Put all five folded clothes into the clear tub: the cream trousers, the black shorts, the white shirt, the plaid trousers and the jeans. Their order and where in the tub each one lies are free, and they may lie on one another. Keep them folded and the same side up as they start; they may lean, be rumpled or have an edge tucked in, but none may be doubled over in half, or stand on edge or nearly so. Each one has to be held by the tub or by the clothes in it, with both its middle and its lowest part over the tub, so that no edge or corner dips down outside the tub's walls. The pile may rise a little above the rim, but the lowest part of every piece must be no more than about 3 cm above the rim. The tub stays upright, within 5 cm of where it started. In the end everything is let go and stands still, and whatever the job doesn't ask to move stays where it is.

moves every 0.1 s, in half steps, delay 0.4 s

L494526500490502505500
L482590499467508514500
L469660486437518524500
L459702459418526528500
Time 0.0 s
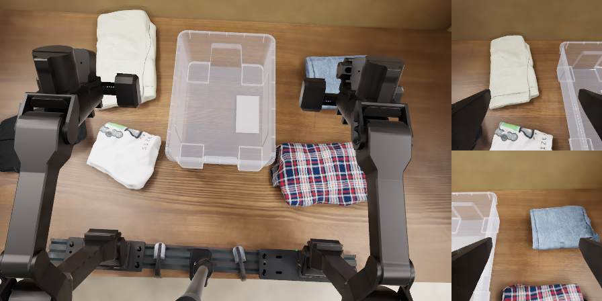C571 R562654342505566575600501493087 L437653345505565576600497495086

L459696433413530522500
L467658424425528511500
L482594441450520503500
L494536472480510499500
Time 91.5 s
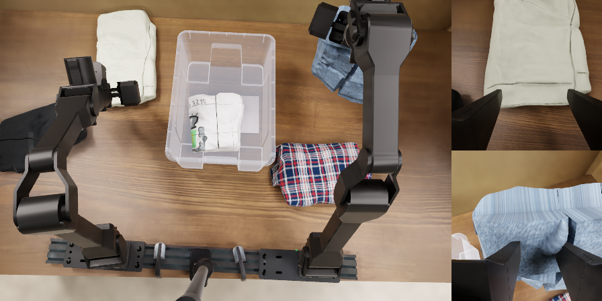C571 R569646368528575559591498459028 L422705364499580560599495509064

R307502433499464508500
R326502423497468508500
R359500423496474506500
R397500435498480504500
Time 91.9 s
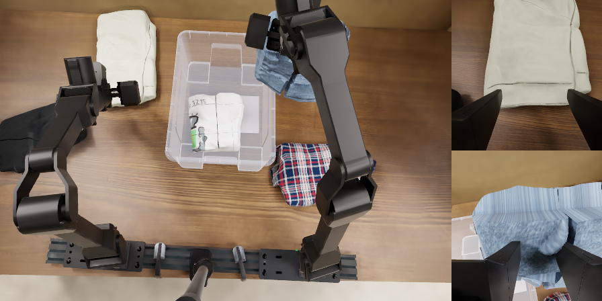C571 R532647364511576564598503480028 L422705364499580560599495509064

R439500458500486504500
R479502483
R498498496
R500498500
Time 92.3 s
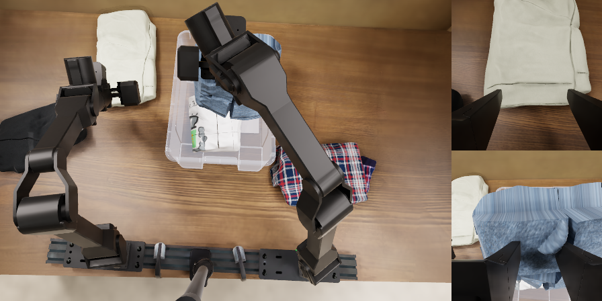C571 R499647349494578563600507501028 L422705364499580560599495509064

hold
hold
hold
hold
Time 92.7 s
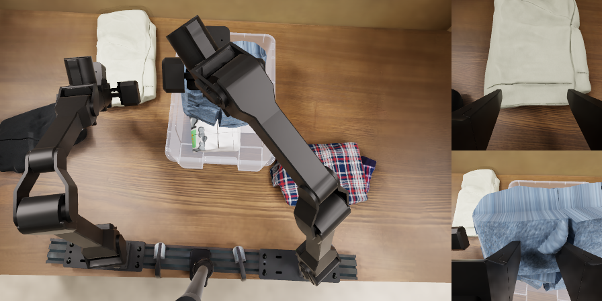C571 R494647345490577563600508505028 L422705364499580560599495509064

hold
R502512500496502498500
R502522500494502498500
R502530500492502499500
R500532500492502499500
R500530500492504497500
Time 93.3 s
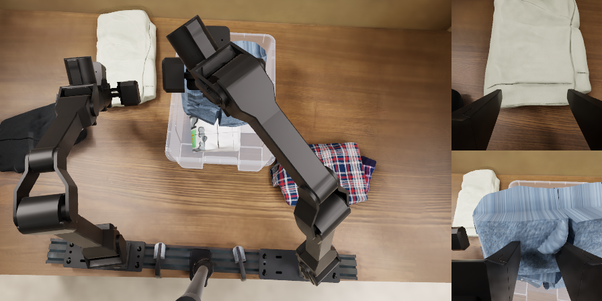C571 R494648345490578562600508505028 L422705364499580560599495509064

R502532500492504497500
R500532500492502499500
R502526500494502498500
R502526500494502498500
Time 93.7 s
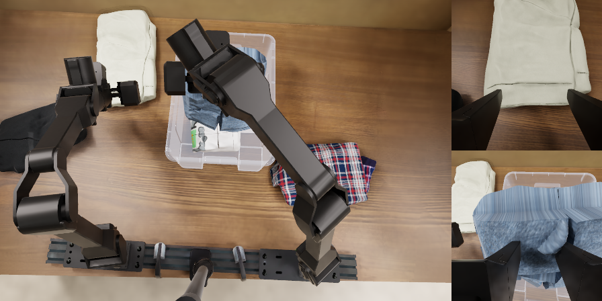C571 R494653345493581559600507503028 L422705364499580560599495509064

R502528500494502498500
R500532498492502497500
R500532500492502497500
R500532500492502499500
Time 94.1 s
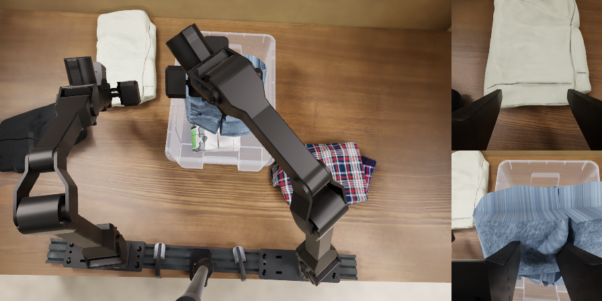C571 R495659345495584555600506501028 L422705364499580560599495509064

R500532500492502499500
R500532500494502498500
R500528498494500498500
R502526502494500498500
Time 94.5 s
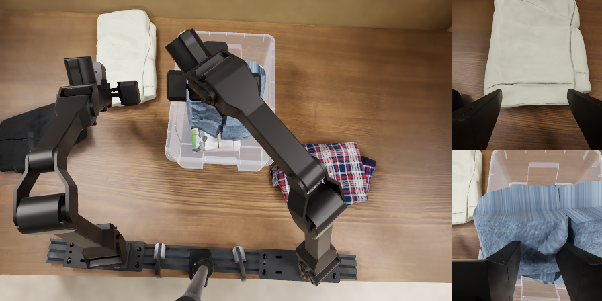C571 R495665345497587550600504499028 L422705364499580560599495509064

R500524504494500498500
R500530506494500498500
R500532506494500498500
R500530506494502498500
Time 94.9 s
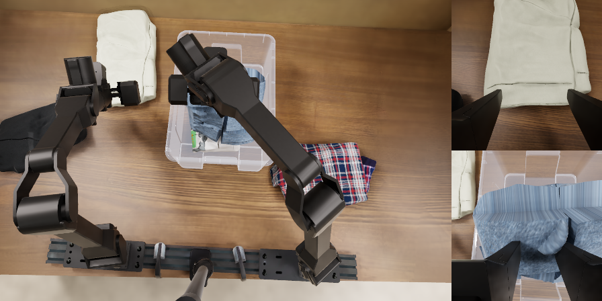C571 R495670345499588547600503498028 L422705364499580560599495509064

R500532506494502498500
R500526504
R501522512
R501518520498500500500
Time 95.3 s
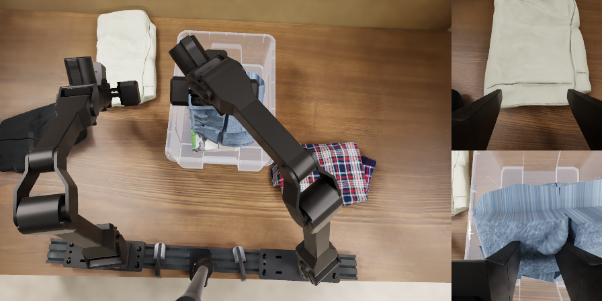C571 R495676346500590543600502497028 L422705364499580560599495509064

R502516524
R500516524
R502518524
R502518526
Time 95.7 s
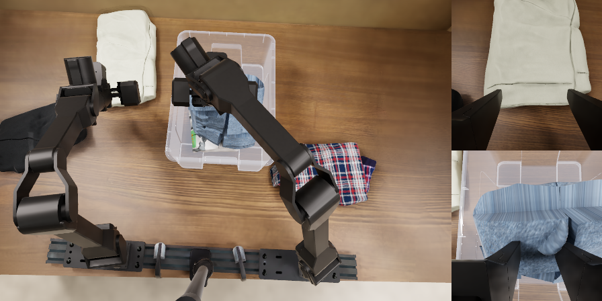C571 R496681348500591541600501496028 L422705364499580560599495509064

R500518524498498500500
R501512516
R501512514
R501514520
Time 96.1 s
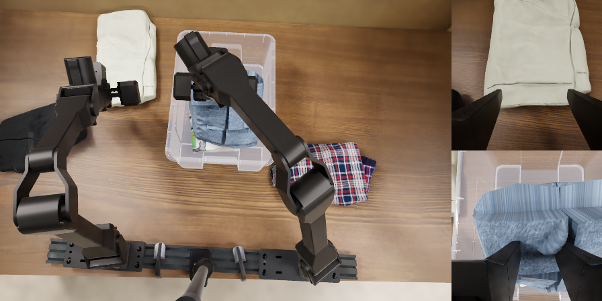C571 R496684353500591541600502496028 L422705364499580560599495509064

R502518524
R502518526
R502518526
R502516524
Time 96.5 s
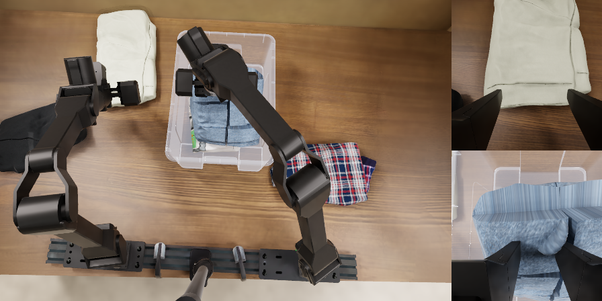C571 R496687357500592540600502496028 L422705364499580560599495509064

R500516524
R501514520
R501516520
R499518520
